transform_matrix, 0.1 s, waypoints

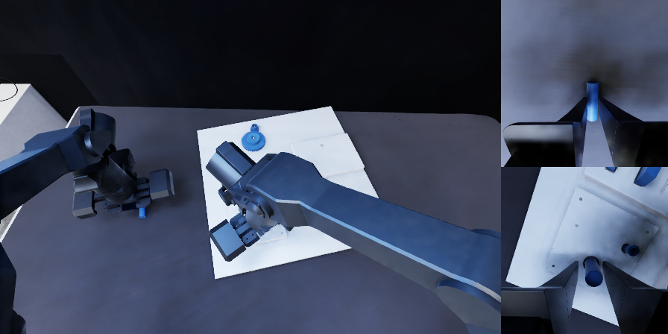R 291 84 35, 15 12 -98, 63 -78 0, 29. L 331 350 20, 8 2 -100, 28 -96 0, 11. Camera 118 70 538, 52 6 -85, 5 -100 -4
right matrix: 0.765 0.626 0.152 0.291 0.614 -0.780 0.125 0.084 0.197 -0.002 -0.980 0.035; gripper: 0.029
left matrix: 0.957 0.279 0.079 0.331 0.278 -0.960 0.024 0.350 0.083 -0.001 -0.997 0.020; gripper: 0.011

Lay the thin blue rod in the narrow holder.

right matrix: 0.767 0.625 0.146 0.290 0.614 -0.780 0.121 0.084 0.189 -0.003 -0.982 0.035
left matrix: 0.954 0.290 0.075 0.331 0.288 -0.957 0.028 0.350 0.080 -0.006 -0.997 0.020; gripper: 0.004
